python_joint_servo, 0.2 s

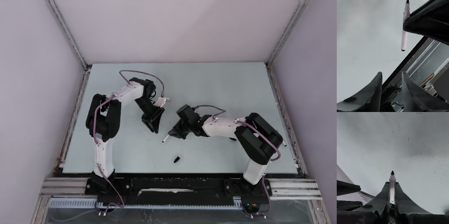R joints 46 102 53 -6 -4 85, 252 25 58, 35 47 -81, -49 -64 -59, 8. L joints -23 119 88 -71 35 20, 253 102 91, -37 -47 -80, -50 -62 60, 27. Camera -178 5 974, 51 3 -86, 1 -100 -3
right.servo_j([0.810, 1.778, 0.921, -0.107, -0.077, 1.475])
right.gripper.move(0.008)
left.servo_j([-0.409, 2.075, 1.533, -1.243, 0.619, 0.341])
left.gripper.move(0.027)

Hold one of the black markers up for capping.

right.servo_j([0.828, 1.733, 0.929, -0.063, -0.053, 1.514])
right.gripper.move(0.000)
left.servo_j([-0.419, 2.075, 1.554, -1.298, 0.660, 0.350])
left.gripper.move(0.026)
